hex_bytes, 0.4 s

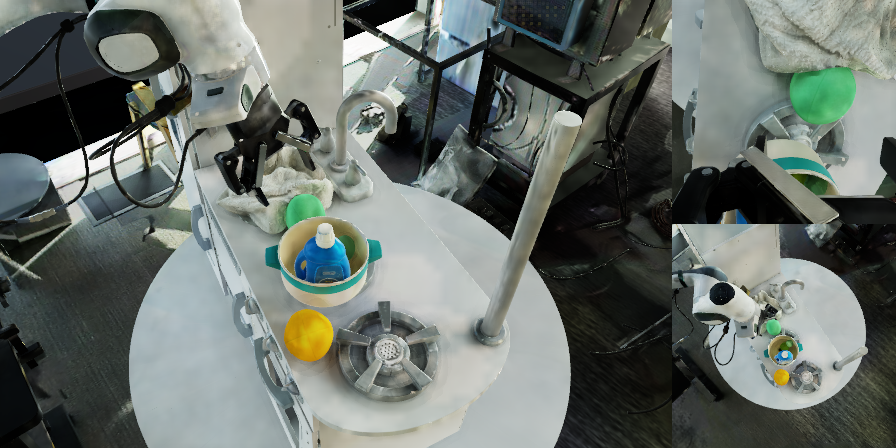R -69 547 596, 31 95 -3, 75 -22 63, 83. Camera 661, 0 72 69, 100 0 0

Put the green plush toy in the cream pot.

86E83A83E82B8888CD101
